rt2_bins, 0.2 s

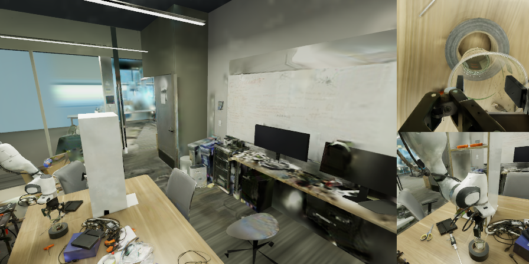R 529 -151 163, 0 -3 -100, 98 21 -1, 52. Camera 850 -1805 1152, 50 83 -24, 86 -51 0

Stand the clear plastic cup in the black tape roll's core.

0 128 128 128 128 128 128 89
